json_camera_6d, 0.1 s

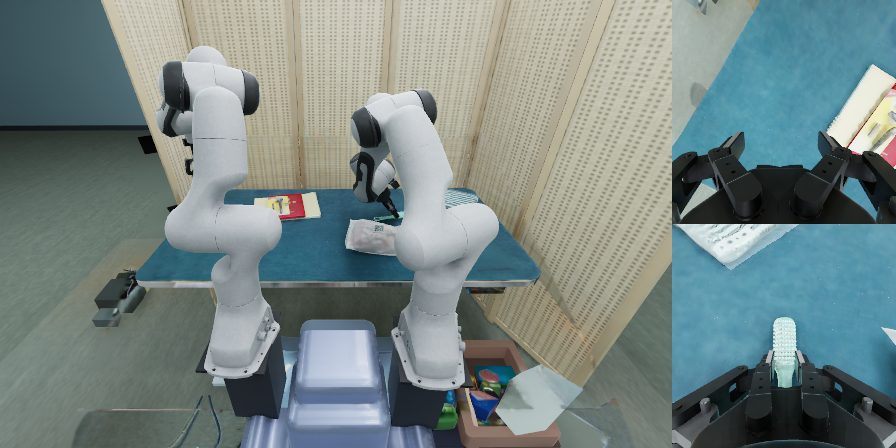R 258 -48 1403, 55 63 55, 23 52 -83, 24. L -510 -179 1280, 2 87 50, 80 -31 51, 85. Camera 728, 0 -85 -53
{"right": {"position": [0.258, -0.048, 1.403], "rotation": [0.805, -0.577, -0.139, 0.227, 0.516, -0.826], "gripper": 0.024}, "left": {"position": [-0.510, -0.179, 1.280], "rotation": [-0.601, -0.384, 0.701, 0.799, -0.314, 0.513], "gripper": 0.085}}

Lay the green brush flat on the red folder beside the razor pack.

{"right": {"position": [0.256, -0.065, 1.389], "rotation": [0.804, -0.579, -0.134, 0.229, 0.510, -0.829], "gripper": 0.000}, "left": {"position": [-0.564, -0.186, 1.256], "rotation": [-0.664, -0.395, 0.635, 0.748, -0.357, 0.559], "gripper": 0.085}}
